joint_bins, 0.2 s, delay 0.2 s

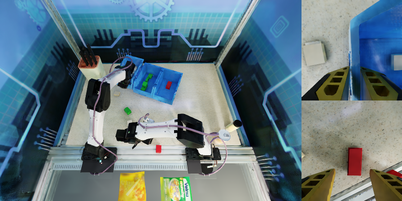R joints 83 119 87 -68 22 111, 108 33 58, 35 -20 -92, -46 -89 2, 62. L joints -18 131 104 -49 -22 -86, 485 206 49, 32 29 -90, 90 -38 20, 14. Camera -113 2 847, 50 0 -87, 0 -100 0

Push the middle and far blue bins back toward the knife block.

128 128 128 129 128 128 165 127 128 126 129 127 127 0
